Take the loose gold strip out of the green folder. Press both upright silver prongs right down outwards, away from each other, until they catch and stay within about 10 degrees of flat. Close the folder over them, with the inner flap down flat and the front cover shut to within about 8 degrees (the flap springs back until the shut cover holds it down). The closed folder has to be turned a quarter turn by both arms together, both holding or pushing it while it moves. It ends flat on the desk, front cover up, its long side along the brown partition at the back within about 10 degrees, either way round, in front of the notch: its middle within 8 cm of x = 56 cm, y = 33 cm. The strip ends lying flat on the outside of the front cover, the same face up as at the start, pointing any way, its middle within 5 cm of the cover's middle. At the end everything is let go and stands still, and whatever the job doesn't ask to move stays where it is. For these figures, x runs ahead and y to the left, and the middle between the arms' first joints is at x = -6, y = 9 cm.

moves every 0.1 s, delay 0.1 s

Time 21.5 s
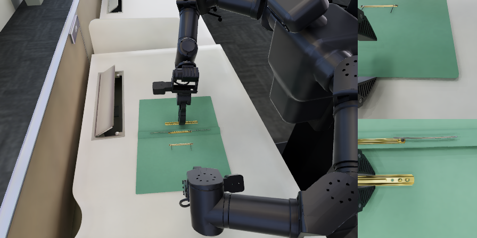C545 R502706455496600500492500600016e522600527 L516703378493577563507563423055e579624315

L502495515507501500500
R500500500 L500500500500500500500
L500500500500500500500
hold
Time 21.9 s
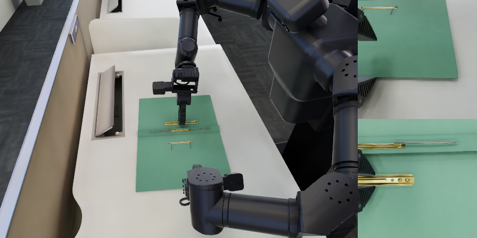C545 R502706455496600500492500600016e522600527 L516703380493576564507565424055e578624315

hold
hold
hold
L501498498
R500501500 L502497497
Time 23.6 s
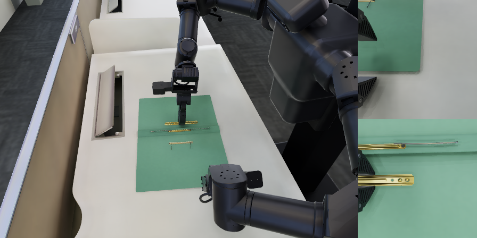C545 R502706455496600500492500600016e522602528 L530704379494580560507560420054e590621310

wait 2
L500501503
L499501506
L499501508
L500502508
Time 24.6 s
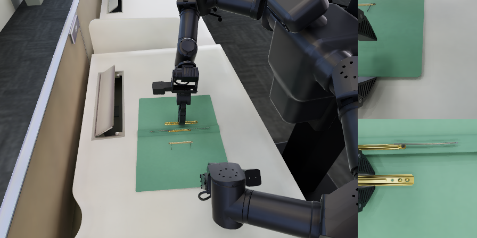C545 R502706455496600500492500600016e522602528 L529703381494579561506561421055e589622310

L500500500500500500500
L500500500500500500500
L499499501503501502500
L500498501
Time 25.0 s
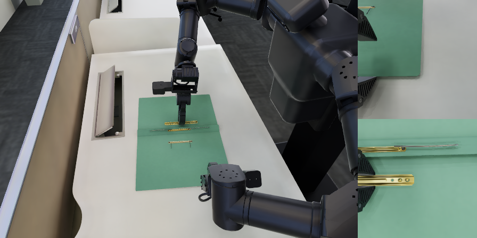C545 R502706455496600500492500600016e522602528 L530703382494576565506565424054e589622310

hold
hold
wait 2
L500499499495501499500
R501502500 L500498497491501498500
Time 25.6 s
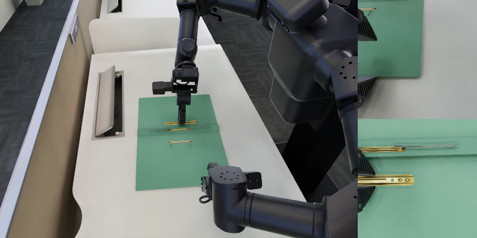C545 R502706455496600500492500600016e522602528 L530703382494576565506565424054e589622310

L498500498485501498500
L497502499480500499500
L498503503482501500500
L499504503484501499500
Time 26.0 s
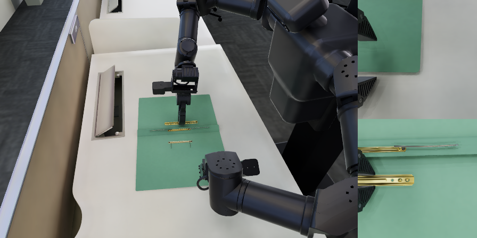C545 R502706455496600500492500600016e522602528 L530704381497589545508546411054e586622311

L499504503490500499500
L498503504496500501500
L498502502
L498501503
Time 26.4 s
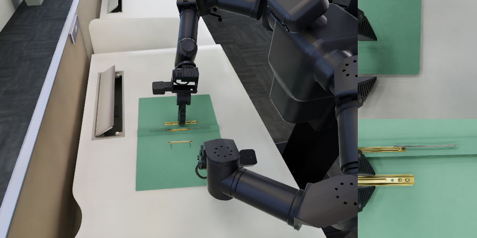C545 R502706455496600500492500600016e522602528 L530706382498594535508535407054e583623313

L499501503
L500501503
hold
hold
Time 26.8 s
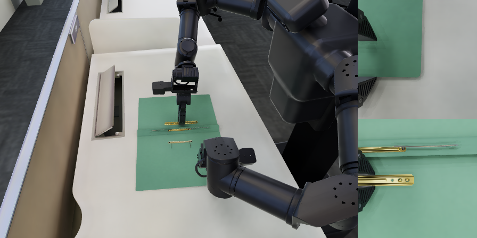C545 R502706455496600500492500600016e522602528 L529706383497594534508534406054e582623313

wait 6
L500499502
L500498503502501500500
L500494503508501500500
L500490503513500501500
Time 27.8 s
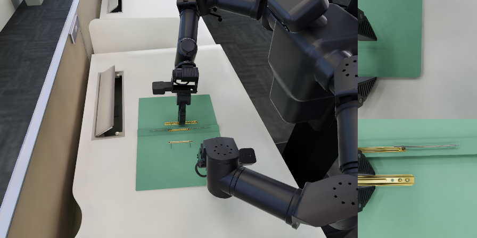C545 R502706455496600500492500600016e522602528 L529706383497593536507536407054e583623313

L500486503517499501500
L500485503519500501500
L499484503521500501500
L499484504523500501500
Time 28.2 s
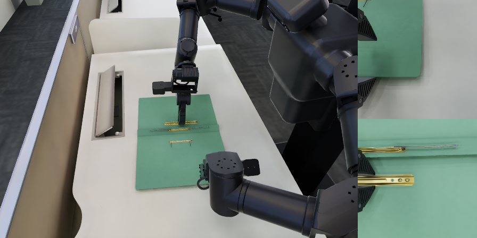C545 R502706455496600500492500600016e522602528 L530701383496583556506556418055e587622311

L498485506522499502500
R501502500 L498487506520499502500
R501502500 L498491505516499501500
R501502500 L497493507514499501500
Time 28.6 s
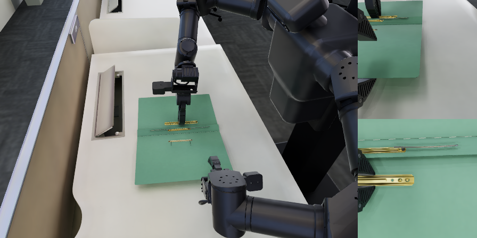C545 R502706455496600500492500600016e522602528 L530696386494563577504577437055e590623310

R501502500 L498496505508500501500
R501502500
R501502500 L498499499
R501502500 L498499499
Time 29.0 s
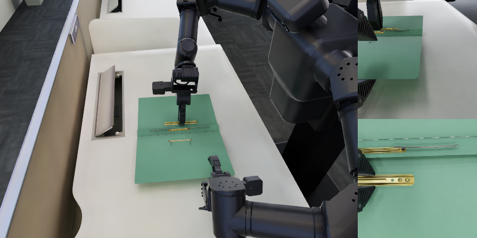C545 R502706455496600500492500600016e522602528 L530695388494553584504585447055e590624311

R501502500 L498499499
R501502500 L498499499
R501502500
R501502500
R501497500 L498494502
R501493500 L498489504502500500500
R501481500 L496476509504500501500
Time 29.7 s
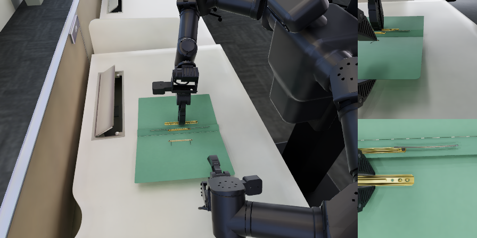C545 R503706455497600500492500600016e522602529 L529693388493553585504585447055e590624311

R498471501 L495467512505499501500
R492463502494500502500 L492459514507499501500
R489459505488500502500 L491456514508500501500
R485457509483501502500 L489455519506500501500
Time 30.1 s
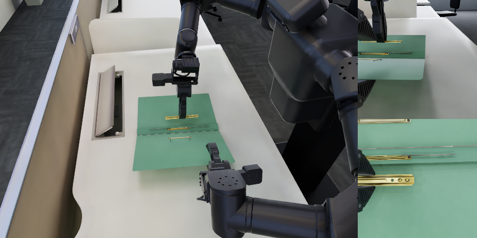C545 R503697456497600497491503600016e524598532 L527682393492546588505589454055e590622310

R483456510481502503500 L488455523503500501500
R482456512480502503500 L489459529
R483456511480501503500 L489461532
R482456512481502503500 L490465536501501501500
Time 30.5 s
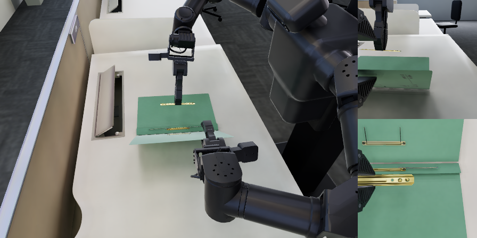C545 R498681459495596471491529595016e537595549 L522664402491541591505591459055e586620311

R483456512481502502500 L490468538
R486460507485502502500 L490473542
R488465502489502502500 L490475544501501501500
R494470493494500502500 L490480547
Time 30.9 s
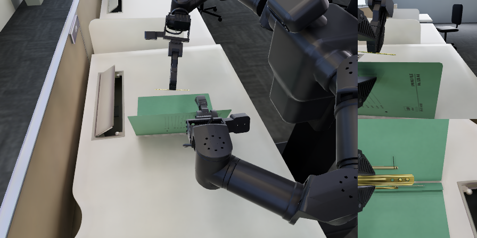C545 R493664462493584446492553584016e549595558 L517649420491540591504592460055e577618314

R495475492 L490484547501501500500
R498476488 L490489549
R500476486 L490493549501500500500
R500482493 L493498546
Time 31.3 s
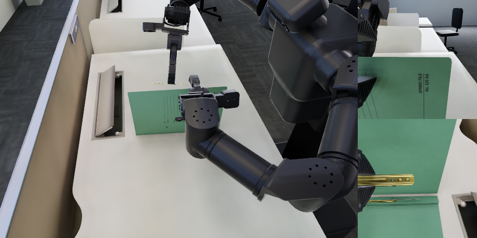C545 R492654458492582443493556582016e549594558 L512643439491538592504592462055e566620322

R499488501 L497502541
R497498517499500500500 L499505537
R495506529 L499507535
R493514538498502500500 L497508521500499497500
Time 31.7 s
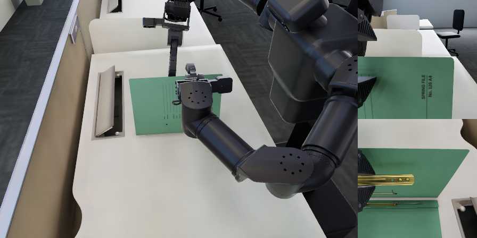C545 R492652461493581442491557582016e550594559 L510643456491538592503593463055e558622330

R495519540497501500500 L495508507501496493500
R494526545497501500500 L490506487502492489500
R494530547498501499500 L489504475502491486500
R495535545498502499500 L486506471502490486510
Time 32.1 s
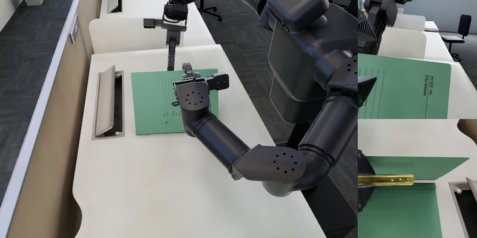C545 R490660477492579439491561579016e557597562 L507645457489536593516592466055e558624331

R495538542497501499500 L485506475503489486511
R498543539497500498500 L481513480503486481509
R498546536498500497500 L478517485504484477500
R499549530499498496500 L476523490504484476500
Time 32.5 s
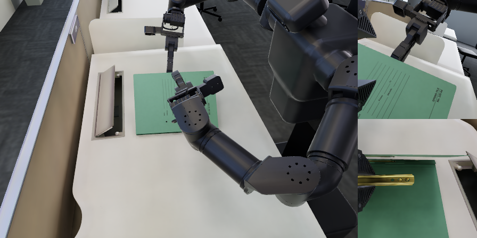C545 R488673491493576435491564576016e559599564 L500647448482535592540588474063e563625327

R499551526499497495500 L475527492504484476500
R500546519498497495500 L474527494504483475500
R501541516499498496500 L475526495505483475500
R501531512500498497500 L475525495505483476500
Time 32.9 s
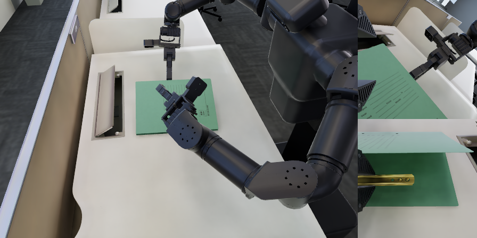C545 R488692501499573432492568573016e552601560 L489655444473537589572569493064e565629327

R500523511500498497500 L473525494504483476500
R498510512 L473524495504484476500
R498502515 L473524495505483477500
R498488511508498502500 L473524494505483476500
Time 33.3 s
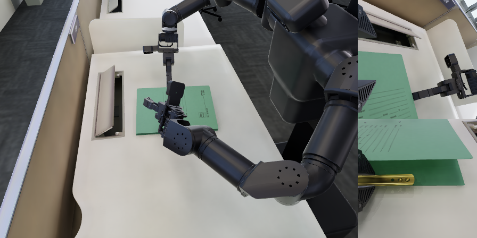C545 R488702506504573432493569572016e547603557 L477666442464542583591536521064e562633331

R497479505515496504500 L474525494504483476500
R496471487516493506500 L472523493504483477500
R500474479518492507500 L473523494505483476500
R506486462521491507500 L472524493505483476500
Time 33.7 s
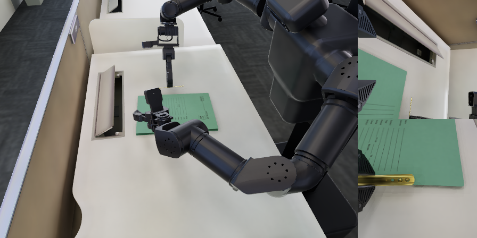C545 R488696507504586450486550585016e548600558 L466676440461550577589501545064e558635338

R510497450522491506500 L472523493505483476500
R515503442522490505500 L477519494503486481500
R516504443522490505500 L481513495502490486500
R514507450519491504500 L489505497502495493500
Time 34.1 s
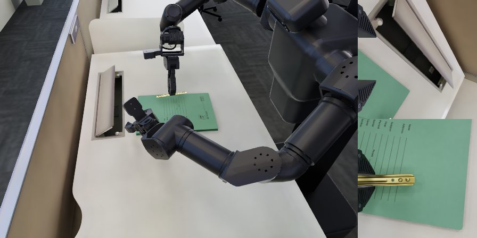C545 R492695489500598481473519595016e542597552 L457685438462558572574473561064e553636346

R513510455516492503500 L495501497
R509514468509496502500
R506516476503497501500
R502515490
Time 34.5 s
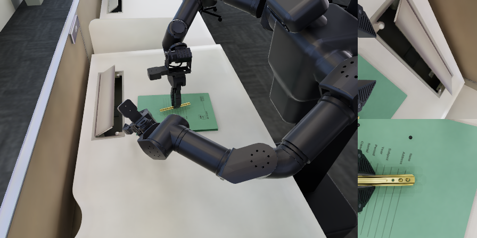C545 R496699474497600498465501594016e529597540 L455685437462558572571469563064e552636349

R501511495
R499507499
R499504500
hold
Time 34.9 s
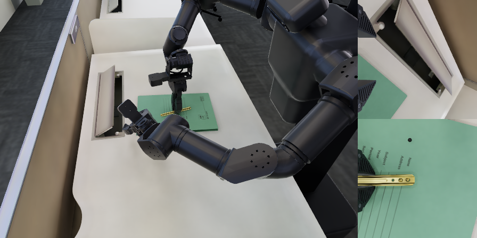C545 R496704471497600499465500593016e527599537 L455685437461558572571469563064e552636349

hold
hold
hold
R499500500500501500517
R499499500500501500517
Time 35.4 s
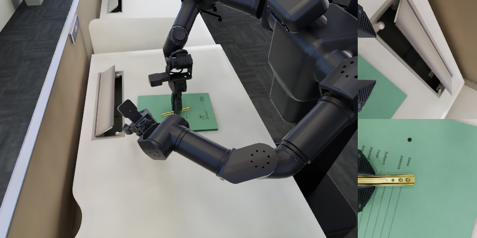C545 R496704471497600499465500593016e527599537 L455685437462558572571469563064e552636349

R499499500500500500514
R500499500500500500506
hold
hold
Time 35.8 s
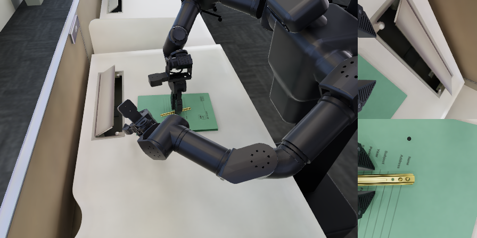C545 R496704471497600499465500594032e527599537 L455685437462558572571469563064e551636349

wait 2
L500501502
L500502503
R500488500 L500505509499503500500
R500476500 L500509514499505500500
R510473496499501500494 L499509516500505500500
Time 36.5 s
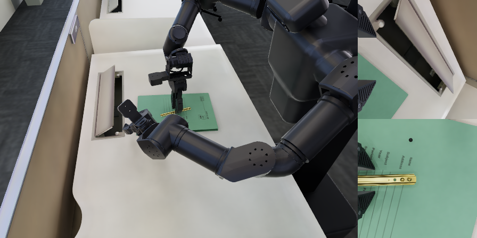C545 R497701471497600499465500594032e528598538 L455686439463558573573469561064e551636351

R522476493498503500494 L498509514500505500500
R542485489496506499488 L498509515499505500500
R553492486495508498488 L498508515499504500500
R563499485496508497488 L498508515500504500500
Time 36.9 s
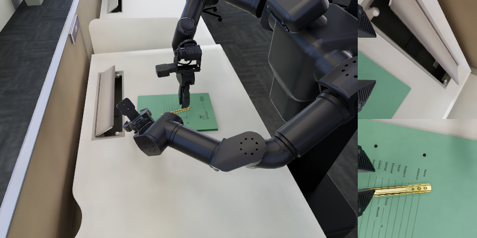C545 R508693468497600496472503596024e532597543 L455690446469558575577469556064e547635358

R563503486496508497489 L498510514500505500500
R565509487496507497490 L498510514499505500500
R564512487496508497492 L498509514499505501500
R563515487496507496494 L498510512499504501500
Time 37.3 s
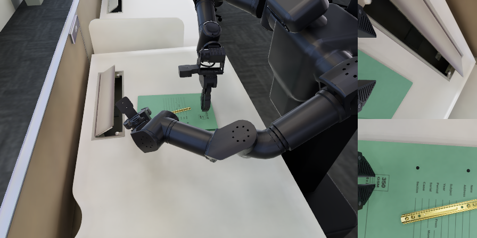C545 R531694462498599490485510598009e536602548 L455693452475558577581469550064e545634367

R560517489496507496495 L499512509499503500500
R538520494498503497500 L500514505
R519522499500500497500 L500516502
R502519500 L501516500
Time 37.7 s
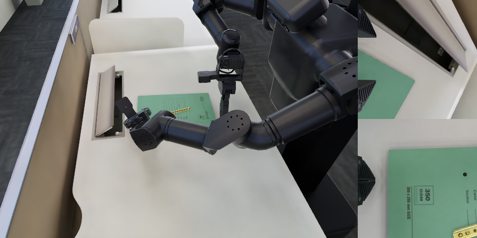C545 R548701458500599486493514599000e536609546 L454698456477558578583470547064e543634374

R501516500 L503516500
R500509500 L502510500
R501504500 L502506501
L501502501
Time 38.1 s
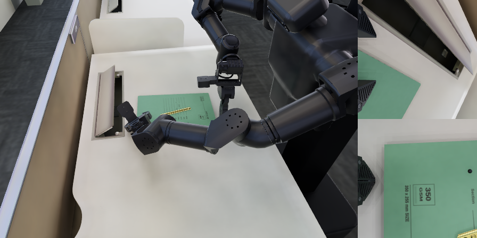C545 R548705458501599486493514599000e535612544 L455702455477558578583470547064e544635377

L501501501
L501501501
L501501501
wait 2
R498500500 L503501500
R495500500 L504501500
R491499500 L507500499
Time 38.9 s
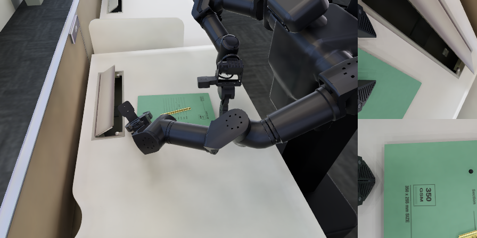C545 R548706458501599486493514599000e535612544 L455703456477559578583470547064e544636376

R487499499 L510499499
R488499499 L509498500
R490499500 L507498501
R494499500500499500500 L505498499
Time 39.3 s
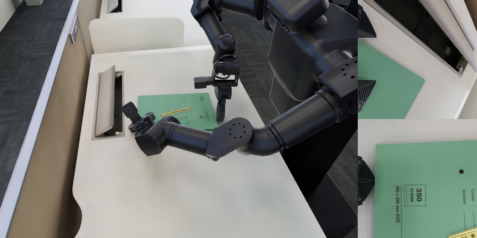C545 R545706458501599486493514599000e534611544 L458703455477559577583470547064e545638371

R496499499 L504499497
R497498498501498501500 L505499492500498500500
R499498497501496501500 L506500488500497499500
R500498496501494501500 L509500481501496499500
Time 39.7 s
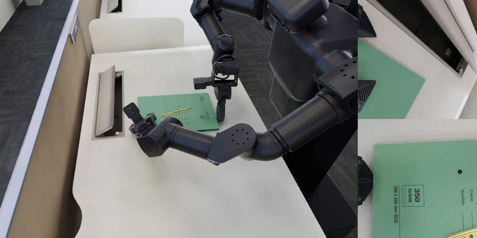C545 R546706458503599487490513599000e533610543 L460703452475559577582471549065e548639365

R501498495502493501500 L511499476500494500500
R503498494502491502500 L514500470500493499500e519505459
R504498493502490502500 L517499469500493499500e521503460
R503499494503490502500 L518500467499493500500
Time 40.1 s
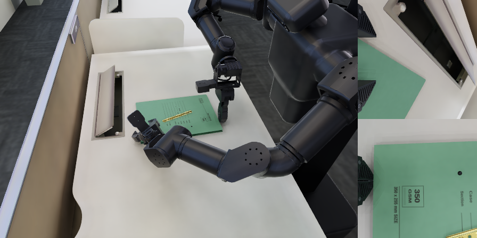C545 R548706456503599490478511597000e530610539 L463703441468560574576470557065e554642352

R503499494503490501500 L519500467500493499500
R503499493502490501500 L519500467500492499500
R501499493502489502500 L519500467499492499500
R500499493503489503500 L520500468499493499500
